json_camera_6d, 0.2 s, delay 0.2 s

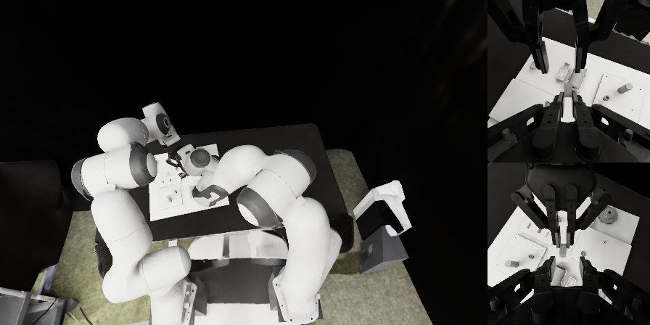R -243 40 1214, -29 16 94, 79 -52 33, 36. L -282 25 1260, 35 82 45, -80 51 -31, 12. Camera 1194, -1 -55 -83
{"right": {"position": [-0.243, 0.040, 1.214], "rotation": [-0.546, -0.837, -0.019, 0.787, -0.521, 0.329], "gripper": 0.036}, "left": {"position": [-0.282, 0.025, 1.260], "rotation": [0.488, 0.251, -0.836, -0.799, 0.514, -0.312], "gripper": 0.012}}

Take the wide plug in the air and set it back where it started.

{"right": {"position": [-0.246, 0.041, 1.212], "rotation": [-0.534, -0.845, -0.031, 0.791, -0.512, 0.336], "gripper": 0.036}, "left": {"position": [-0.279, 0.020, 1.261], "rotation": [0.499, 0.213, -0.840, -0.788, 0.515, -0.337], "gripper": 0.000}}
